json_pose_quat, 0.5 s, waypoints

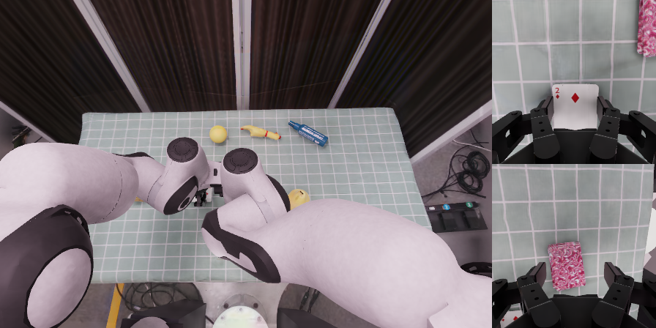R 354 23 82, -15 -1 -99, -99 -8 15, 70. L 444 162 18, 0 0 -100, -100 -9 0, 51. Camera 189 -4 894, 39 4 -92, 9 -100 0
{"right": {"position": [0.354, 0.023, 0.082], "rotation": [0.055, 0.733, -0.676, -0.051], "gripper": 0.070}, "left": {"position": [0.444, 0.162, 0.018], "rotation": [0.000, -0.739, 0.674, 0.002], "gripper": 0.051}}

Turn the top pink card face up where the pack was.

{"right": {"position": [0.353, 0.022, 0.082], "gripper": 0.030}, "left": {"gripper": 0.070}}
